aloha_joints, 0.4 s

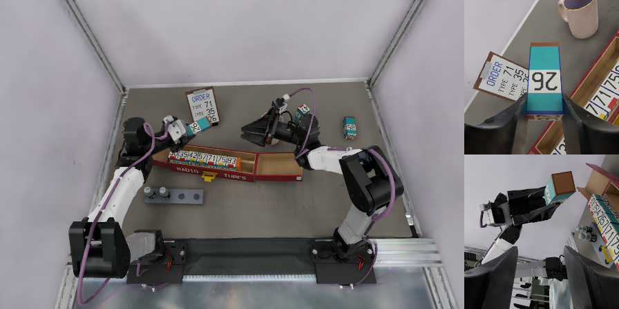R joints 24 100 48 60 -48 84, 332 0 241, 31 95 9, 20 3 -98, 56. L joints -1 68 43 6 50 39, 348 182 227, 59 -78 -22, -79 -48 -39, 36. Camera -157 10 965, 49 4 -87, 0 -100 -5
[-0.016, 1.190, 0.758, 0.097, 0.874, 0.675, 0.39, 0.416, 1.742, 0.831, 1.040, -0.836, 1.458, 0.60]

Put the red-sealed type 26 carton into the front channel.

[0.046, 1.295, 0.959, -0.249, 0.757, 0.231, 0.26, 0.412, 1.740, 0.830, 1.033, -0.830, 1.453, 0.61]
